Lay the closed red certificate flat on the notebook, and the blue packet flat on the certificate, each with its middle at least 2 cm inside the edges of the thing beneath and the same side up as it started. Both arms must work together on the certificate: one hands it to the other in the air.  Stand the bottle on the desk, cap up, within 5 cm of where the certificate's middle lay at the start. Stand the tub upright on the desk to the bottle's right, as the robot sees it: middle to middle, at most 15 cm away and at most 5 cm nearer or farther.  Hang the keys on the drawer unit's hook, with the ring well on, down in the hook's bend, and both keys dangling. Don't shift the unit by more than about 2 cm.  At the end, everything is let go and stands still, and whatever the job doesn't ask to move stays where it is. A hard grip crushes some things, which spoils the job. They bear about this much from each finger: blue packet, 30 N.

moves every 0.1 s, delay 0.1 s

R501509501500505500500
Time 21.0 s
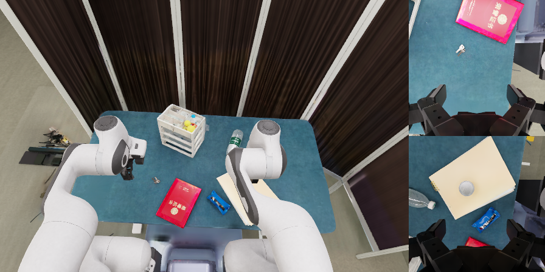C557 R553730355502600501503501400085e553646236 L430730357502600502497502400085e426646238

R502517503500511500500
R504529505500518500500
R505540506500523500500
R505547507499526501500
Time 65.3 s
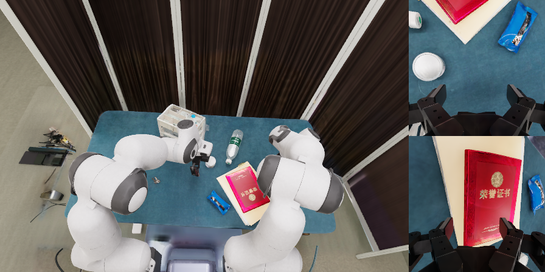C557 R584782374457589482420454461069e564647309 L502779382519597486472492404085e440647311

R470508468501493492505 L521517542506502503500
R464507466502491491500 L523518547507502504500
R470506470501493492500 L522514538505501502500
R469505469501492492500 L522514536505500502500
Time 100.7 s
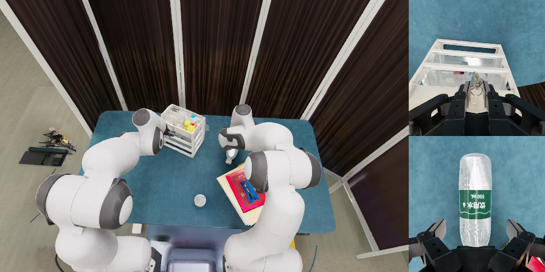C557 R550783426505599513594500466085e559655323 L458751417515591539407500536018e432640295

R500498498
R500498498
R500498498
R500498498
R500498498
R500498498
R500498498 L502503502
R500499498 L505506505
R500510498 L507508507
R499521498500501500500 L508510510
R499533500 L508512512
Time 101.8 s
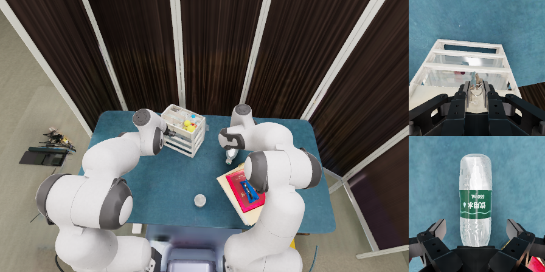C557 R550783426505599513594499467085e559655323 L459751417516591539407500536018e432640295

R498543503500503501500 L507513514
R498547507501503501500 L506511514
R498547510502503501500 L505509513
R498538513503503501500 L505507512
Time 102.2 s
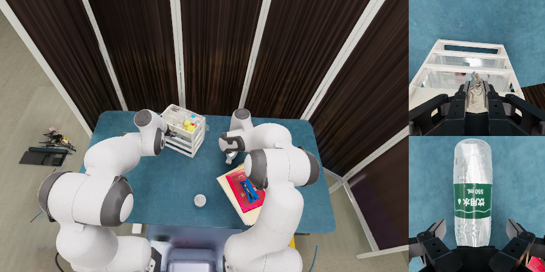C557 R550792424505599510594499467085e560658327 L460753418516591539407501536018e432640297

R498529515503502500500 L505505511
R498520515503502500500 L505505511
R498514514503502500500 L505506511
R497510513503502500500 L505507511
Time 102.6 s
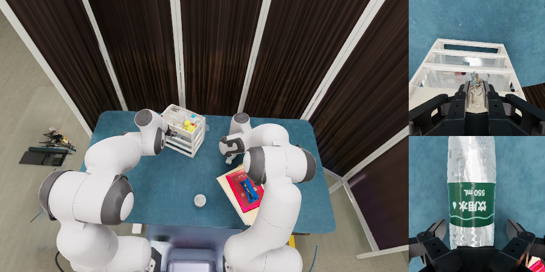C557 R551799424505599510594499466085e560662331 L460754419516591539407500536018e432641298

R498509512503502500500 L504507509
R498508511503502500460 L503506507
R498509510503502500460 L502504506
R498509510503502500460 L502503506
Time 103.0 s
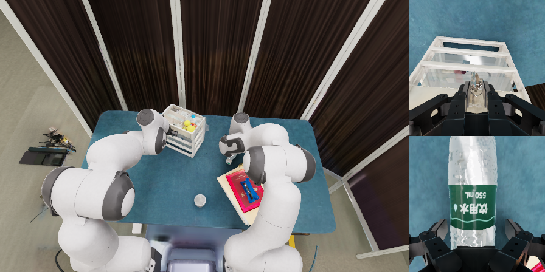C557 R551799425505599511594499466076e560662331 L461755421516591539407501536018e432642300

R498509508502502500460 L502503505
R500507505501501500460 L502504505
R501508504501501500460 L502505505
R501496503500501501460 L502505504
